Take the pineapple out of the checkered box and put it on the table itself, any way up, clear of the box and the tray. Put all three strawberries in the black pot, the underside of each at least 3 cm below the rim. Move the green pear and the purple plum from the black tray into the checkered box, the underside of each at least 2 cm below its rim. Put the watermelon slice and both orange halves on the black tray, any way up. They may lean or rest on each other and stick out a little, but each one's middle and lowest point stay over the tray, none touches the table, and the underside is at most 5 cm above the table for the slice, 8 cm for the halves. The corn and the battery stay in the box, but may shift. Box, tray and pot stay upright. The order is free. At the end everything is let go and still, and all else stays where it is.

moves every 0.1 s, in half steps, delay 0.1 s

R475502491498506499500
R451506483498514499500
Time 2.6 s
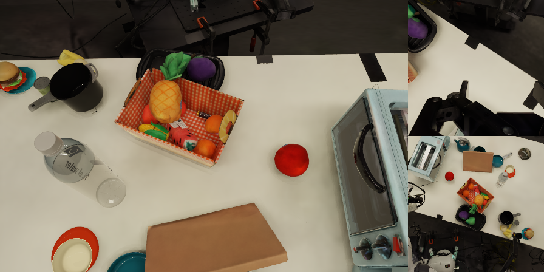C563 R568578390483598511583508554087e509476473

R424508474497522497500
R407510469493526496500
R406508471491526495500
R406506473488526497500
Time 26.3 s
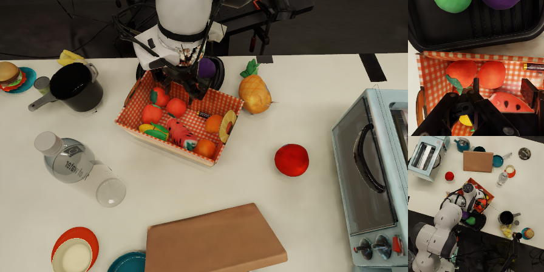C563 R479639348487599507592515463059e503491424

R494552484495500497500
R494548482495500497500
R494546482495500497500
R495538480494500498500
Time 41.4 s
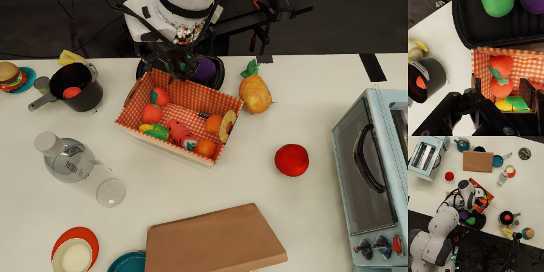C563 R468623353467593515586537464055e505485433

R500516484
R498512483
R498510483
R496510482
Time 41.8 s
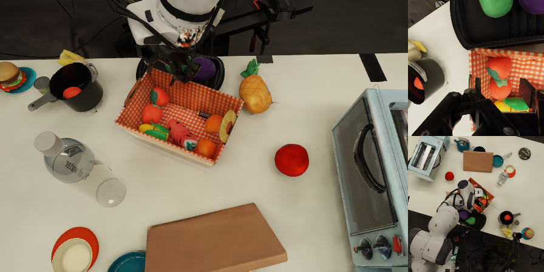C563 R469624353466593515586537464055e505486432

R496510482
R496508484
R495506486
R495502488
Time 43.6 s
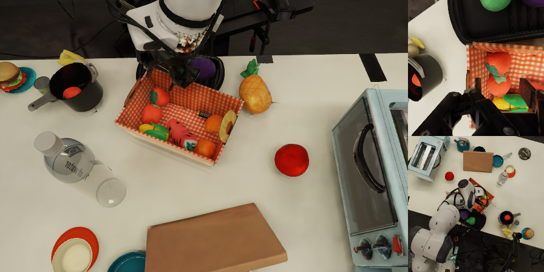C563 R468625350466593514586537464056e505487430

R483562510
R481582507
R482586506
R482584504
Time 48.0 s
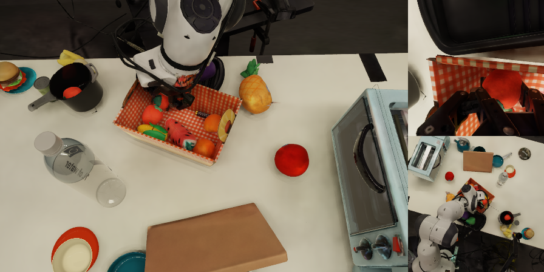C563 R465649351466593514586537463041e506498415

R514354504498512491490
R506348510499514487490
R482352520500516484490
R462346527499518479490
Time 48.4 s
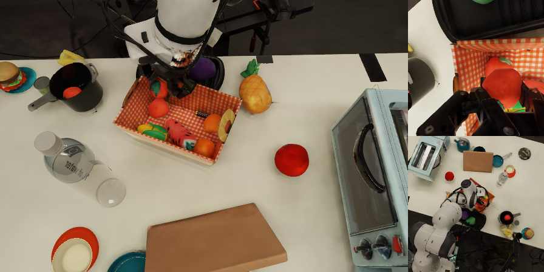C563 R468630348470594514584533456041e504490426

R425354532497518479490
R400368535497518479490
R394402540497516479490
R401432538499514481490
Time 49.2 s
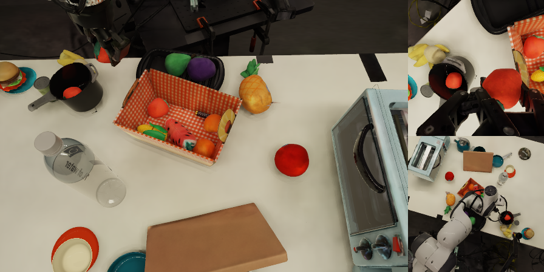C563 R442607354486598513578519441041e496483439

R422478523500510484490
R433482519501506488490
R429488518499506487490
R429492516500508485490
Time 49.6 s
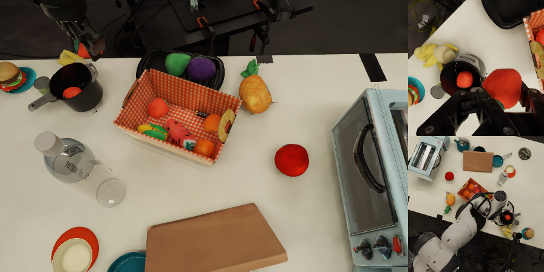C563 R432607357491599512576515436041e493484438

R421496518498510483490
R434492514500506485490
R437506512499506487490
R439520511500508485490
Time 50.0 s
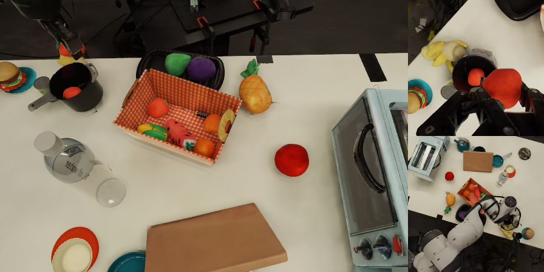C563 R421609359496599511573510432041e489486434

R435534512498508485490
R448524509499506487490
R457536505497506487490
R468546498495508486490
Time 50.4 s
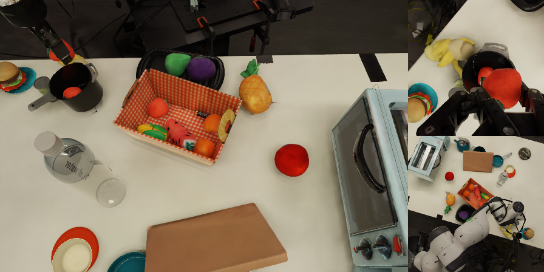C563 R411617362502599511569506428041e484491428

R470560496494508484490
R475544493495506488490
R479550492494504492490
R487554488493502494490
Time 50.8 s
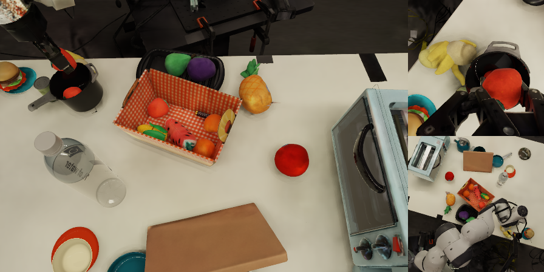C563 R409626363508599510566503425041e480496423

R493554488493502494490
R493538488493500494490
R496530491495500497490
R498520493492498498490
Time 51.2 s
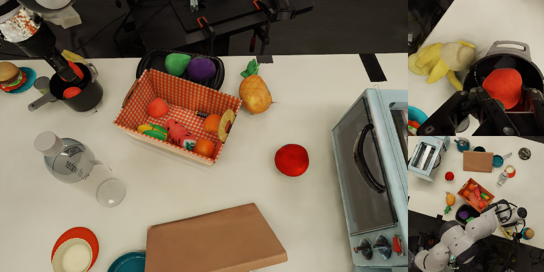C563 R409637364510599510564501423041e477501419

R502514494492498498490
R503510497492498498490
R502502499494498498490
R502498501494498498490
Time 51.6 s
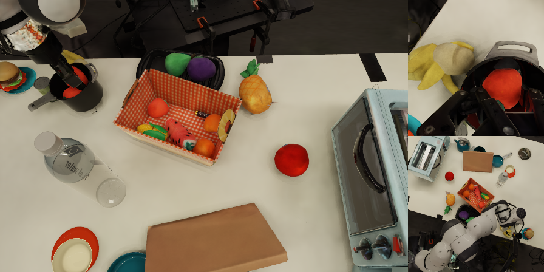C563 R410642364511599510564501423041e476504417

R502496501494498500490
R504496501492498500490
R505496503492498498490
R507498504492498498490
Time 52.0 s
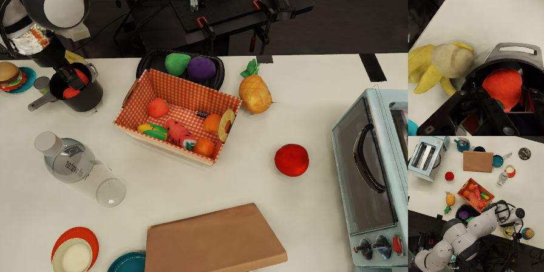C563 R411645364511599510564501423041e475505416

R503492503494498498490
R501488502494498498490
R501486502494498498490
R501486502494498498490
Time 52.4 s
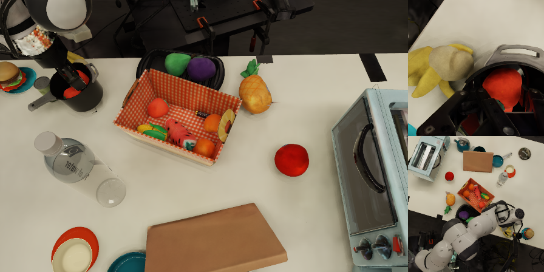C563 R411646364511599510564501423041e475505416

R501486502494496498490
R503486503494496498490
R503486503
R503486503
R504486501
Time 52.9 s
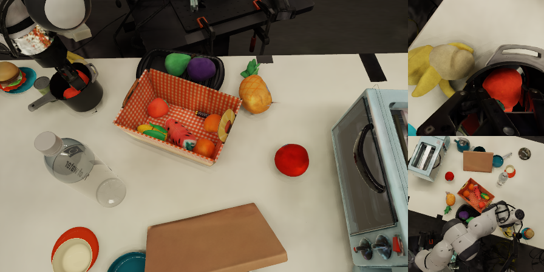C563 R411646364511599508565499424041e475505416

R504486501
R502488499
R502492499
hold
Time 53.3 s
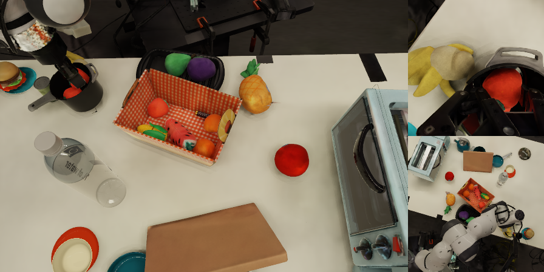C563 R411644365511599507565498424041e476504417

hold
hold
hold
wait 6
R498502499502502501514
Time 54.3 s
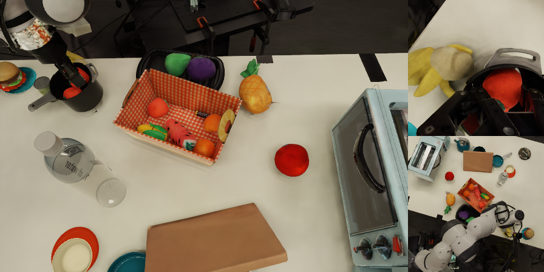C563 R411644365511599507565498424041e476503418

R498502499502502501514
R498502499502502501514
R498502499502502501509
hold
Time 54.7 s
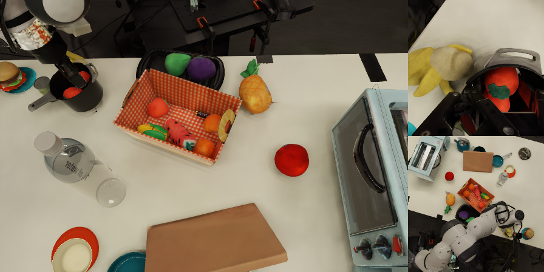C563 R411644365511599507565498424055e476503418

hold
R496502499
R496502499
R496500499
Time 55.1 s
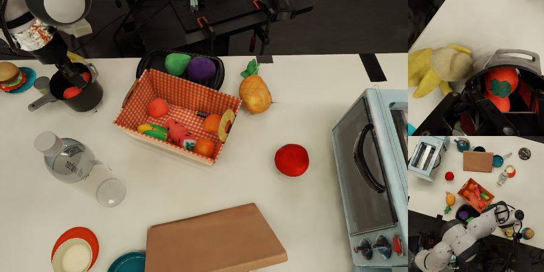C563 R412644365511599507564498424055e476503417

R496500499
R496500499
R493474496
R491448495
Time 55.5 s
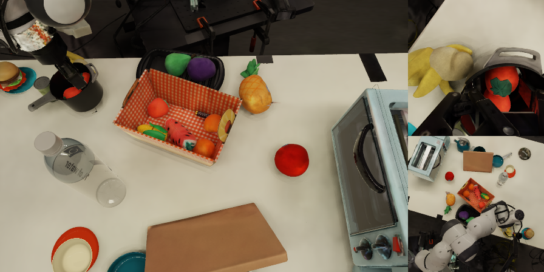C563 R411644364511599507564499423055e476503417

R489418493500488500500
R491396494501478502500
R502384494503464503500
R509384496503454505500
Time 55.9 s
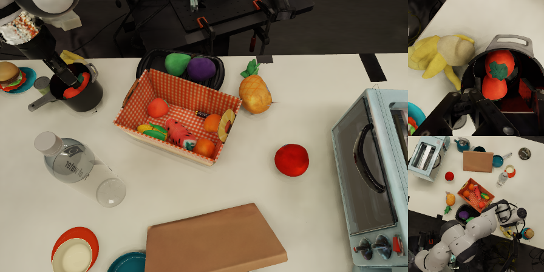C563 R408635362508599508568500426055e477501419

R526392496505448505500
R538400496505444505500
R557414496505444505500
R571426496505442505500
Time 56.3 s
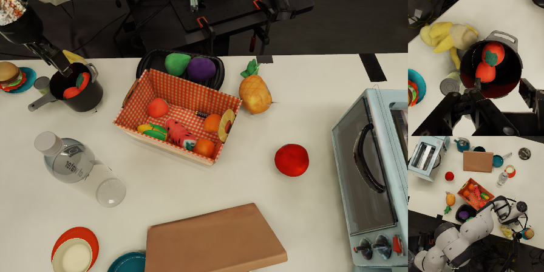C563 R409620358502599511583505444055e482495424

R585444500505442505500
R596456503505442505500
R602470504505442505500
R604478505504442507500
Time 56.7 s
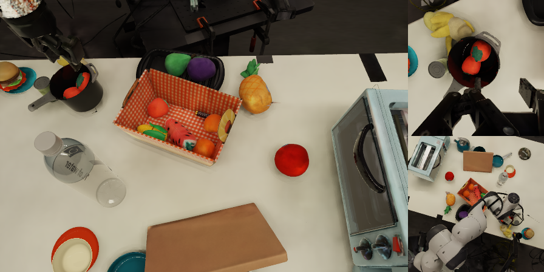C563 R420612353494599514594510468055e488490428

R603486502502442507500
R599490500500440508500
R598492499500440508500
R596492498500440508500
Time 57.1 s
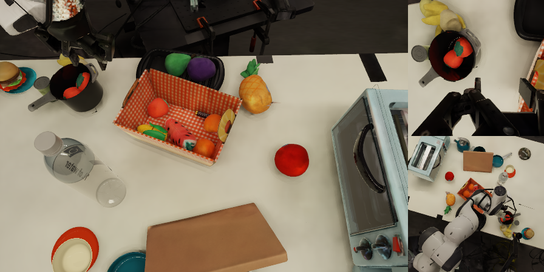C563 R434611351487598515599514494055e493487432

R596494497500440506500
R596496497500440506500
R593504494500440506500
R591512493500440508500
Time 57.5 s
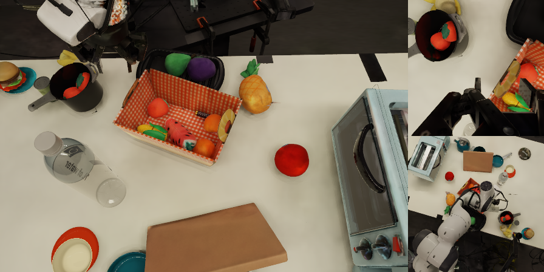C563 R448612348479597513596518521055e497485434

R585528493500440508500
R576536493500442506500
R554528500499456504500
R540532498499460502500
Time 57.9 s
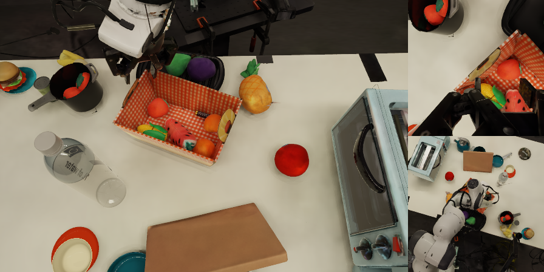C563 R460616345472596508587522545055e500485434

R530532498499464504500
R526534496499464504500
R526534496499468502500
R521524499500476500500
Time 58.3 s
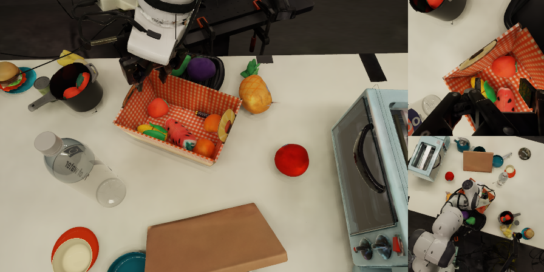C563 R464621344469595504579523557055e501485433

R517520498500480500500
R515516498498482499500
R515516498498482499500
R517518498498482499500
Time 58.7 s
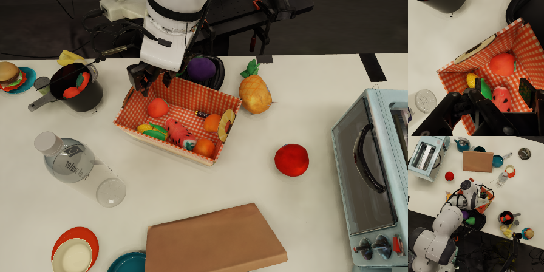C563 R466624343468595503575524561055e502487430

R516520500500482500500
R516520500500482500500
R514514502498484499500
R512508501498486499500
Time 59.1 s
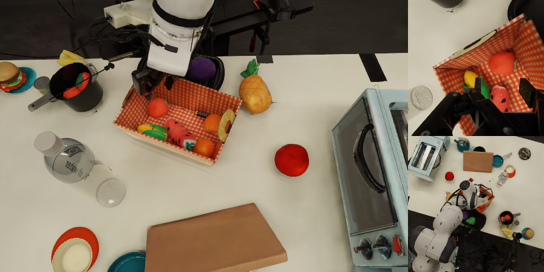C563 R467626342467594502573524565055e502487429

R510504503498488499500
R509500505498490499500
R509500505499490498500
R509500505499490498500
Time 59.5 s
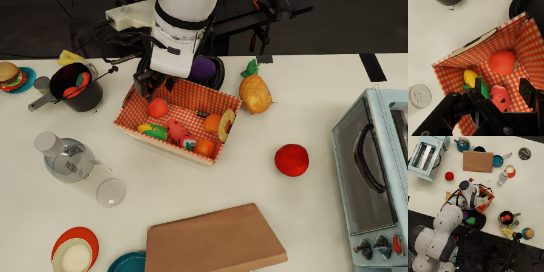C563 R467627342467594501571524566055e502488428

R509500505499492498500
R507498506
R503496505
R499492504
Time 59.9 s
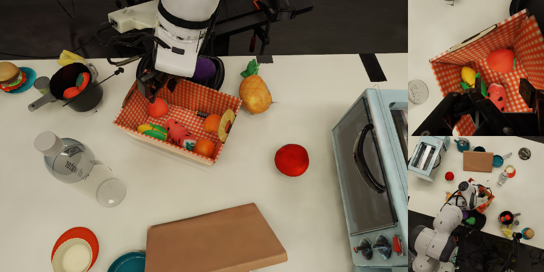C563 R469628342467594500569524568055e502488428

R497492503
R497492503
R499496502
hold
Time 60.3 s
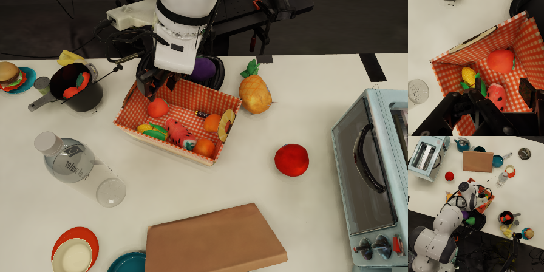C563 R468627343468595499569524569055e502487429

hold
hold
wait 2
R494516500509496490510
R487532503518492478510
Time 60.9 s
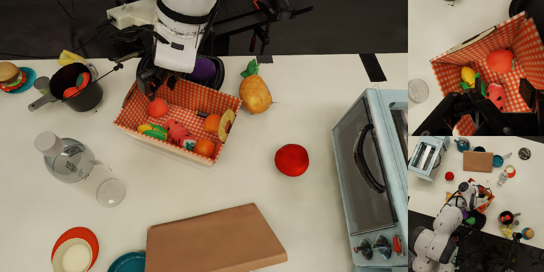C563 R468627343468595500568523569057e501487429

R482546504525490467508
R477554500531490463500
R479558492533488461500
R487562488534486459500
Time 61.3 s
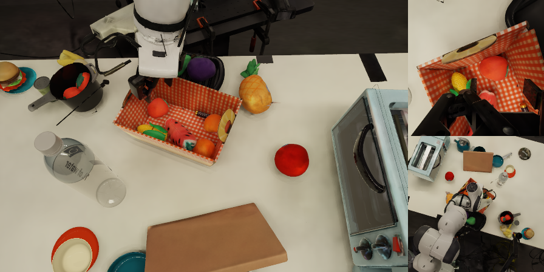C563 R465631346481598508566506575065e497489427

R493572488531488463500
R497578487525490467500
R504566486519494476500
R509562488512498485500
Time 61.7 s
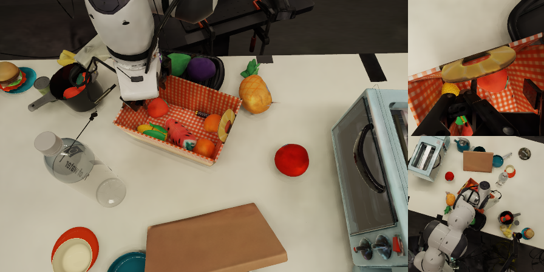C563 R462639347495598521561486578065e491496420

R513552489507500489500
R515544491505502491500
R513538491502502492500
R509532488502504494500
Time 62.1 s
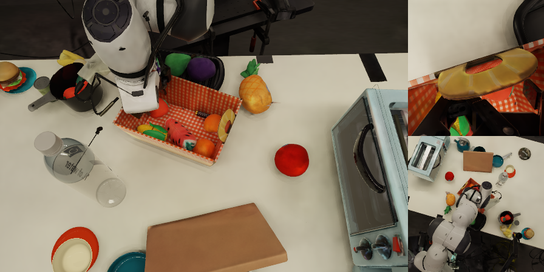C563 R462646348498597524559481579065e489500415

R507530487500504494500
R508532486499504496500
R508534486499504496500
R508534486
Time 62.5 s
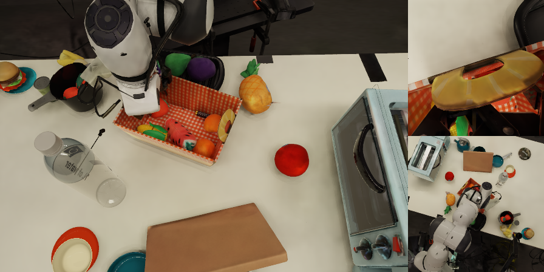C563 R462648349499597525559480578065e488501414

R507532487
R508528486
R508522486
R506520485
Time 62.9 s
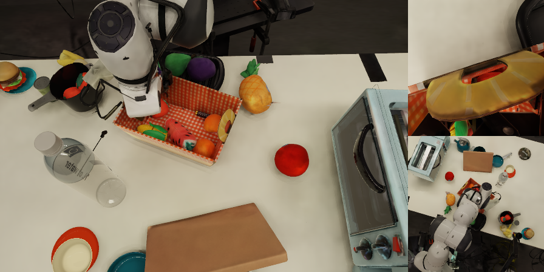C563 R462650350499597525559480579065e488502413

R507518483
R507518483
R507518483
R506516487
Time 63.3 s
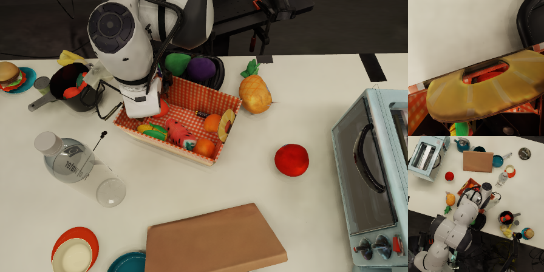C563 R463651349499597525559480578065e488503413

R505512491
R503506495
R503500497
R502496499
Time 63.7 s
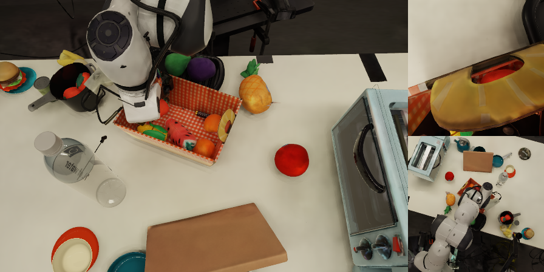C563 R463653348501597525560479577065e488505411

R502494501
R501496502
R501496502
R499496504
R499496504
R499496504
R499496504
R499496504
R499496504500500500460
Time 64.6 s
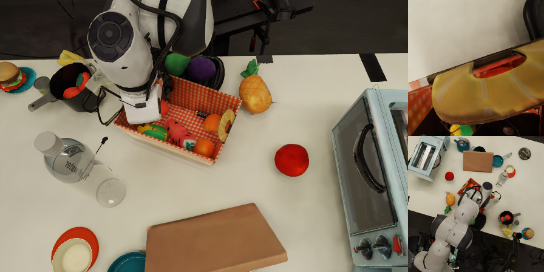C563 R463653347501597525560480578065e488505411

R499496504500500500460
R499496504500500500460
R499496504500500500460
R501498504500500500460
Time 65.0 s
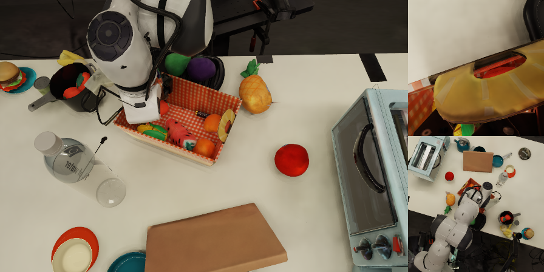C563 R463653347501597525560480578051e488505411

R501498504500498500460
R503500505500498500460
R503500505
hold
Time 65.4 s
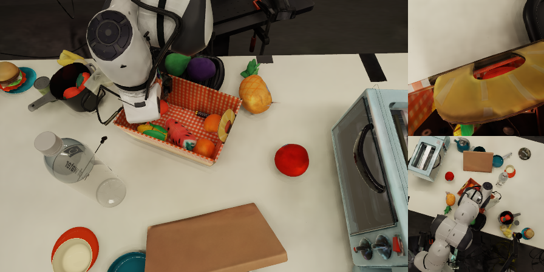C563 R463653347501597525559480578051e488504411

hold
hold
R498472493
R497446489
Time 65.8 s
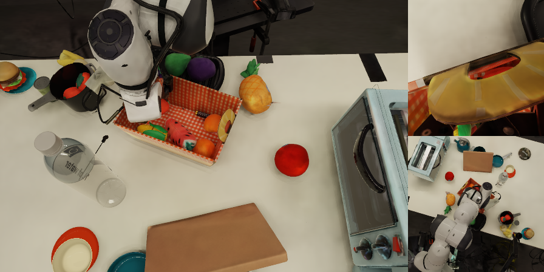C563 R463652348501597525559480578051e488504412

R496402484498504499490
R498368485501508498490
R493344488499512496490
R487334488497516495490
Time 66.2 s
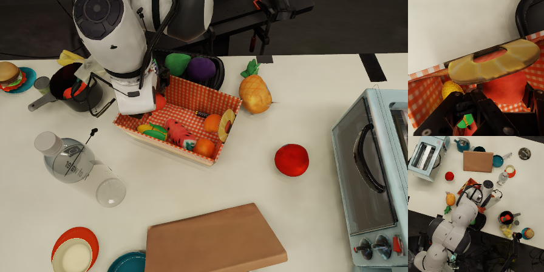C563 R463640345501597522560482578051e489499417

R470338494497520495490
R457344499497522495490
R431360509497522495490
R413372514497522495490
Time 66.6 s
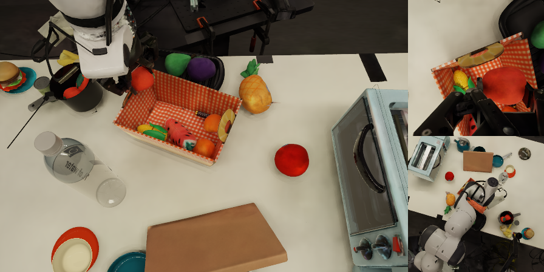C563 R459616343504598518566484573051e491489428

R406406519499520496490
R408432521499516496490
R411454522499514496490
R436474514502510494490
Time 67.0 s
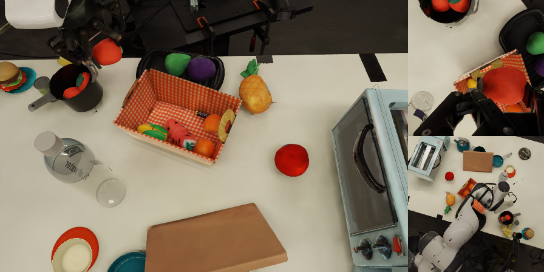C563 R445600347506599514573486567051e490485435

R434484516502510494490
R429488518502510494490
R416490521501510496490
R427494516501508496490
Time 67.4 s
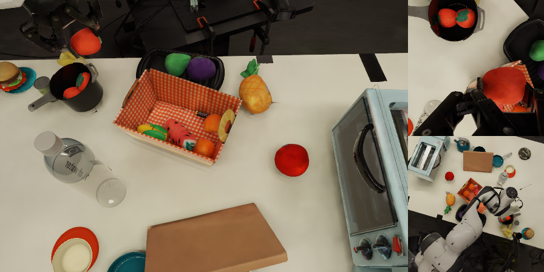C563 R435598351508599512576486563051e488485437

R426506515501510496490
R424518515502510494490
R415530517502512494490
R427530510501510496490
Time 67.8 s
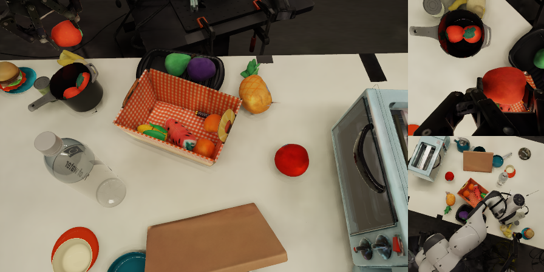C563 R424598356510599510579486560051e485485438

R431548504499510496490
R434562499499510498490
R430578498497510497490
R441568495498508499490
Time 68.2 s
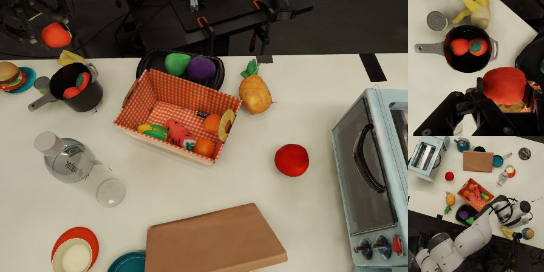C563 R416603360512599508582485556051e481488436

R451578491498508499490
R458584487498510499490
R462596486496510499490
R466582487496508499490
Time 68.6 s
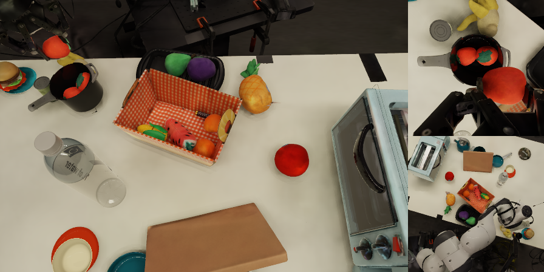C563 R411613361513599507584485552051e477491432

R472588488499508498490
R481590487499506498490
R484592483496506499490
R486578482
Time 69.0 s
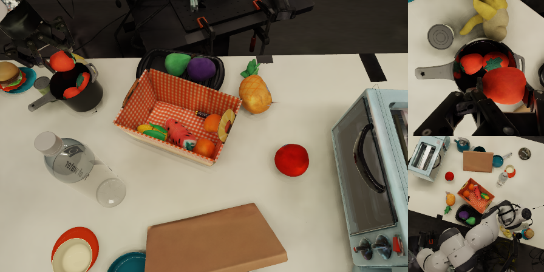C563 R409625361514599505586486549051e474496428

R492570477
R495558474
R496552470
R496546468
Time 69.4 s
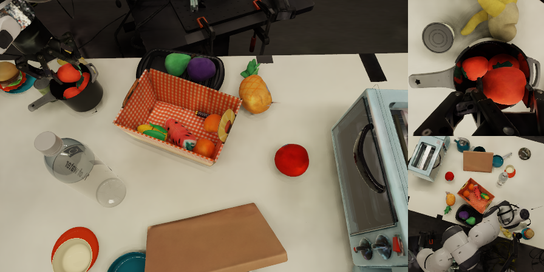C563 R409633360514599504587486548051e471499425

R491538471
R491534471
R489532470
R489534470
